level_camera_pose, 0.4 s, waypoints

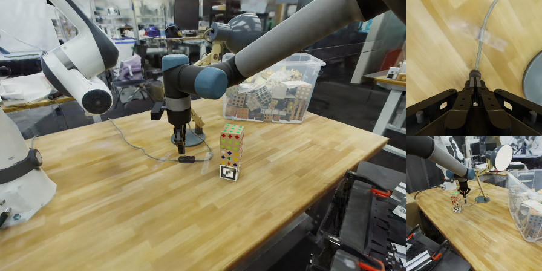R -81 376 576, 0 100 0, 0 0 100, 1. Camera 431, -1 49 87, 100 2 0
R480594394500600500500500600001

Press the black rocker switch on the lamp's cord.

R480597394499600500500500600000
